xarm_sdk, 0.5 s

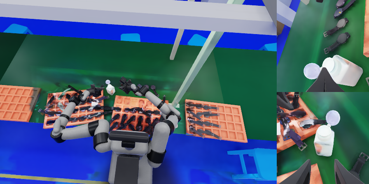R 480 143 202, 27 81 -52, 95 -32 -1, 30. L 454 287 191, 58 -72 -39, -70 -19 -69, 0. Camera -126 -37 1303, 46 2 -89, 9 -100 2
right.set_servo_cartesian([480.5, 142.8, 201.9, -179.1, -58.7, 70.5])
right.set_gripper_position(281)
left.set_servo_cartesian([453.9, 287.4, 190.7, -119.4, -37.7, -122.3])
left.set_gripper_position(0)

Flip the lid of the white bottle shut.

right.set_servo_cartesian([483.7, 141.7, 205.3, -179.5, -59.1, 70.5])
right.set_gripper_position(283)
left.set_servo_cartesian([493.3, 312.7, 176.2, -141.4, -48.1, -97.7])
